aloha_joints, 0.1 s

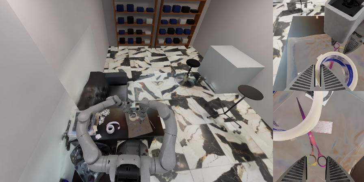R joints 35 -14 -139 -85 121 -58 7, 495 -110 47, 0 -1 -100, 77 -63 1, 46. L joints -10 42 102 -88 -55 32 -49, 571 -3 115, 5 -58 -82, -100 -9 0, 13. Camera -118 -26 1244, 68 -1 -73, 2 -100 3
[-0.181, 0.737, 1.780, -1.529, -0.969, 0.560, -0.850, 0.11, 0.618, -0.237, -2.429, -1.480, 2.110, -1.004, 0.114, 0.38]

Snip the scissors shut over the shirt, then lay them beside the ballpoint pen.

[-0.181, 0.737, 1.780, -1.529, -0.969, 0.560, -0.850, 0.00, 0.631, -0.240, -2.424, -1.480, 2.110, -1.013, 0.128, 0.00]
